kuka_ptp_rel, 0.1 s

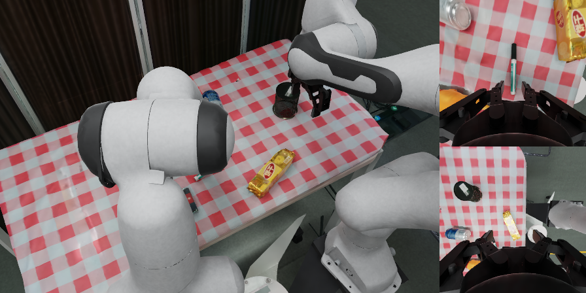R joints 0 -41 0 -155 0 112 44, 319 -246 305, -4 -1 -100, -100 -2 4, 85. L joints -12 11 -17 -148 -13 164 16, 408 13 75, 4 -16 -99, -97 -23 0, 38. Camera -221 270 1114, 52 -26 -82, -44 -90 0

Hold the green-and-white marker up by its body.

L: PTP_REL {A1 -0.05, A2 0.53, A3 0.07, A4 0.06, A5 0.11, A6 0.48, A7 -0.01}
L: GRIP(38.2)
